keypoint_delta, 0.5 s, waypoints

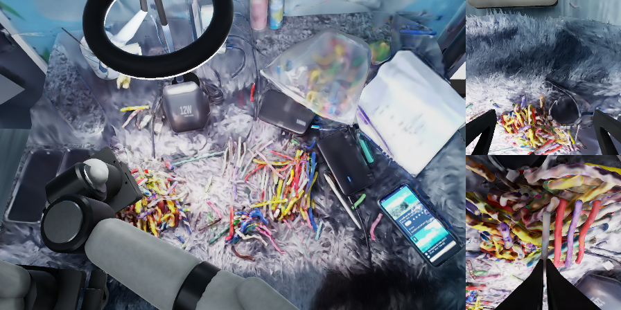R -213 601 189, 10 98 18, -53 -10 84, 2. L -253 529 10, 2 100 3, -100 2 8, 89. Camera 683, -4 92 39, 100 5 0

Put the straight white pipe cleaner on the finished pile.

R499511500494499503500500496 L501502498
